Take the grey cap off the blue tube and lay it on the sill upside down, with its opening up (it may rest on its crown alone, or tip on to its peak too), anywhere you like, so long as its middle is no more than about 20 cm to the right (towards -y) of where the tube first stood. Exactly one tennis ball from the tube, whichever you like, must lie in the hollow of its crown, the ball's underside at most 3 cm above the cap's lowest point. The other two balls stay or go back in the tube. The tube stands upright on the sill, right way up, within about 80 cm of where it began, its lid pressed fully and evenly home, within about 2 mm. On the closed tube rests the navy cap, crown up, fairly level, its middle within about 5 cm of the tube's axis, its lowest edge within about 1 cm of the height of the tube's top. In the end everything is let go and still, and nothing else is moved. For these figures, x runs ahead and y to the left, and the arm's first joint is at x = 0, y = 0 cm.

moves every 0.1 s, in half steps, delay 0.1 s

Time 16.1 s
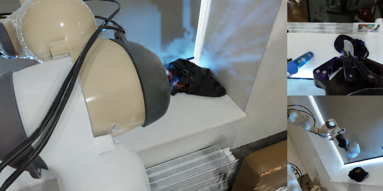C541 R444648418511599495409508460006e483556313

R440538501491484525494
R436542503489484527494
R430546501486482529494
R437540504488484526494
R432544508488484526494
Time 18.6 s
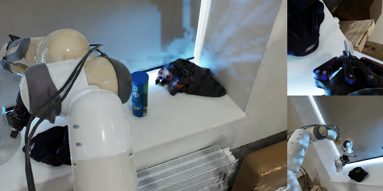C541 R386693413464574442472433432006e470590360

R471572507
R471578507
R476570508502504501494
R480560508
R485544512503504499494
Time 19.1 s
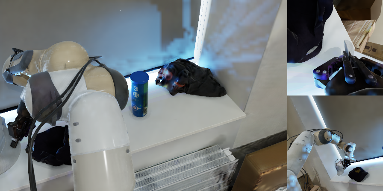C541 R383705411464571439475430433006e467599365

R488534514506506499494
R491524506504506498494
R492518497502504497494
R492514497502504497529
R494512498502504497529
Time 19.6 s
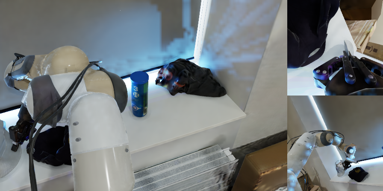C541 R383709411463570439476429434007e467602366

R494510501502504497527
R496510502502506497518
R496510502502506497510
R496510502502506497500
R496512502502504497500
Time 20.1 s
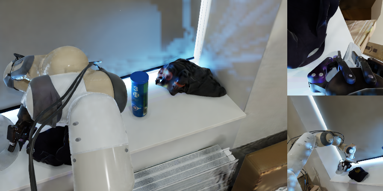C541 R382709411463570438476429434036e466602366

R499510502
R502508501
R503506499
R503502499
R504500498
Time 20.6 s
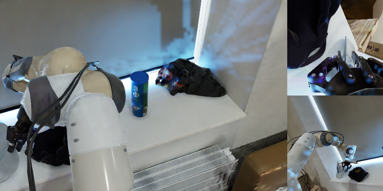C541 R381711411463571440474430434036e465602366

R503498499
R512476515
R521454531501498498500
R528436541506494502540
R532424543507490504540
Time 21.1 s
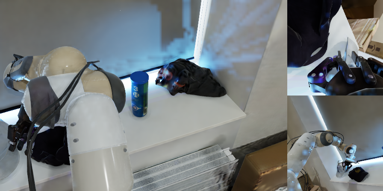C541 R382709414463572441473431433039e466601366

R530412534514482512540
R527408525520472521540
R523402516526466527532
R520398506528462531524
R521398497528460531515
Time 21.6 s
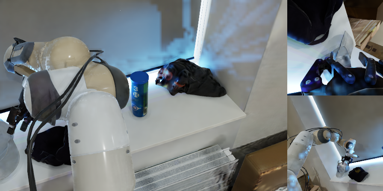C541 R384695422460574447486437423077e468596364

R524400492529460529506
R527402489529458529500
R527404484529458529500
R528406487530458530500
R528406487530458530500
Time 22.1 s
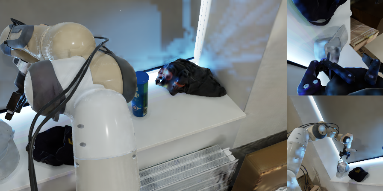C541 R384678424456576452514453413088e473587359

R526404491530458530500
R523402494531458533500
R521398497531458533500
R520396499531460533500
R521398497530460534500
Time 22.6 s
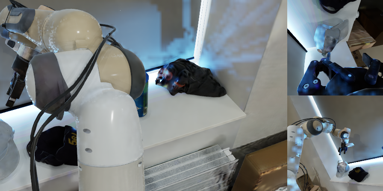C541 R386661426452577459540478411088e477579354

R522400496529460536500
R521428490521470526500
R519456486511478517500
R514480483504486508500
R511490481501488506500
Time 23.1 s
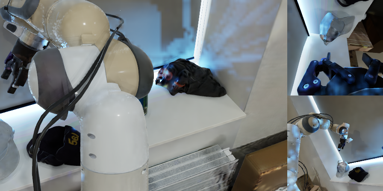C541 R387648428446575463555498417088e480575350

R509492482499490504500
R510490485499492504500
R511490488499494504500
R510492492
R506494494
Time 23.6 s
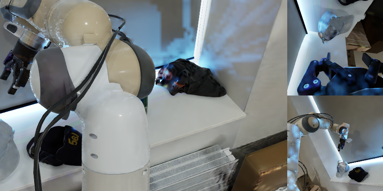C541 R388647426446574461558500419088e481575350

R502496497
hold
hold
hold
hold
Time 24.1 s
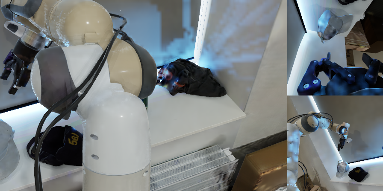C541 R389646426446574460559500419088e482574349

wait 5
R516502516499514494500
R532504528498528489500
R554506541496540485500
R568506546496546485500
R575506546494550484500
R577506544494552484500
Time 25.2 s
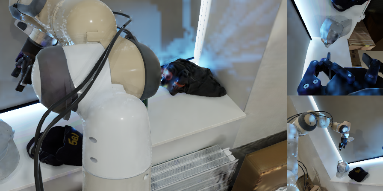C541 R397647432444576468542493410088e484571346

R579510543493552481500
R580512542494550479500
R579510541494550479500
R576510541493550481500
R576508541493550481500
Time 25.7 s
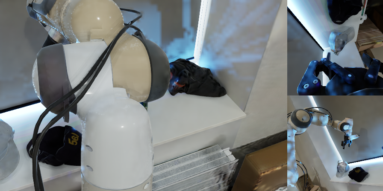C541 R411648439444580479516486402088e486568342

R576508541493550481500
R575508543493550481500
R575510543493550481500
R577506547495550482500
R578504549496548481500
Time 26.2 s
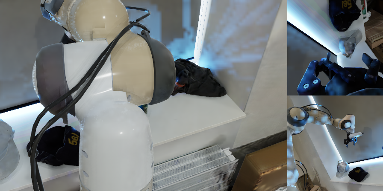C541 R425648447446584491484480403088e488566339

R579504548494548479500
R579504548494548479500
R577508547494548479500
R577510547493548478500
R575510546492548480500
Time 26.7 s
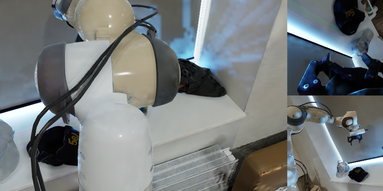C541 R440648455453588502455478414088e489565338

R574510547492548480500
R572510548492548480500
R570510547490548479500
R568510550492548480500
R566510556492546480500
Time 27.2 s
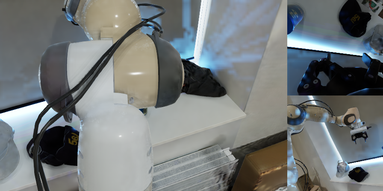C541 R455650460463593507430477433088e490565338

R567512562493546478500
R568514567493546478500
R567518569493548478500
R567518569490548479500
R568518567490546479500
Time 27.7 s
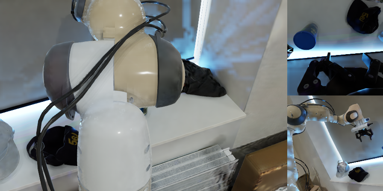C541 R469650466475596511411482458088e491567340

R567518566490546479500
R572518565488548478500
R577520565487550477500
R579522569489548476500
R578526571491546477500
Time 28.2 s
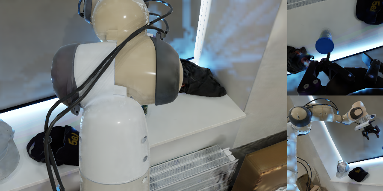C541 R484652474488599510401489488088e491572347

R554524560493532481500
R540538548494524484500
R529546539494518487500
R522542529496514488500
R519540522495508489500
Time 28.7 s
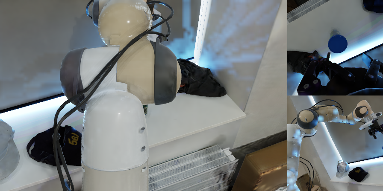C541 R494657480495600508400494507088e492578354

R517536518497506491500
R515534517497504491500
R513532516498504492500
R511532517498502492500
R511530517498502492500
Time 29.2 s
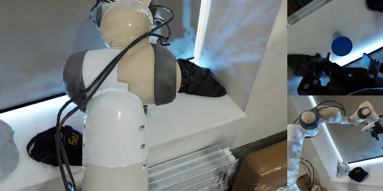C541 R497662480496600506401496509088e492580356

R511530517501502491500
R511530517501502491500
R511526517501502491500
R508522517501502491500
R505520518503500492500
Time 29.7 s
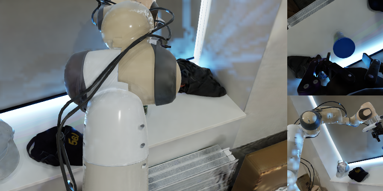C541 R498664480497600505401496510088e492581357

R503516517503500492500
R503516517503500492500
R503516517503500492500
R502514516502500494500
R497510512
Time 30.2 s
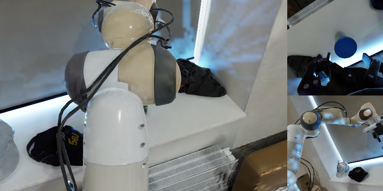C541 R499666480498600505401498510088e492581357

R496504509
R497498508
R498494506
R499496504
hold
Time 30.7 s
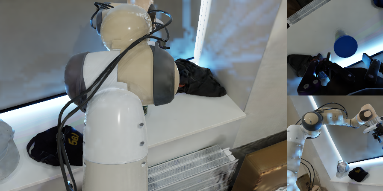C541 R499667482500600506401499510088e492583358

hold
hold
R501500496
R501500496
R501498496
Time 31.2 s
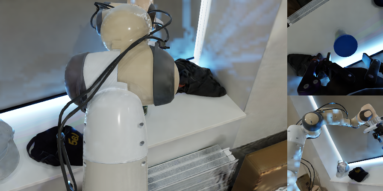C541 R499667482500600506401499510088e492583359

R501498496
R501498496
R501498496
R501498496
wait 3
R499514494497500501500
R497528493
